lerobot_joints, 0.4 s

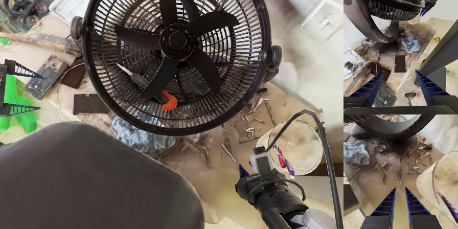R joints -58 -100 98 -138 -16 18 -36, 266 -232 114, 41 43 -80, 71 -70 -1, 27. L joints 62 94 2 -95 6 -60 60, 162 380 156, 42 -73 -53, -87 -50 0, 89. Camera 150 -57 868, 19 10 -98, 48 -88 0
{"right_j1.pos": -58.0, "right_j2.pos": -100.4, "right_j3.pos": 97.8, "right_j4.pos": -138.0, "right_j5.pos": -16.2, "right_j6.pos": 18.3, "right_j7.pos": -35.6, "right_grip.pos": 26, "left_j1.pos": 61.8, "left_j2.pos": 93.5, "left_j3.pos": 2.3, "left_j4.pos": -94.9, "left_j5.pos": 6.1, "left_j6.pos": -59.6, "left_j7.pos": 60.1, "left_grip.pos": 86}

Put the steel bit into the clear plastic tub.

{"right_j1.pos": -19.0, "right_j2.pos": -91.1, "right_j3.pos": 68.3, "right_j4.pos": -125.9, "right_j5.pos": 29.1, "right_j6.pos": 9.1, "right_j7.pos": -6.3, "right_grip.pos": 27, "left_j1.pos": 61.8, "left_j2.pos": 93.5, "left_j3.pos": 2.3, "left_j4.pos": -94.9, "left_j5.pos": 6.1, "left_j6.pos": -59.6, "left_j7.pos": 60.1, "left_grip.pos": 87}
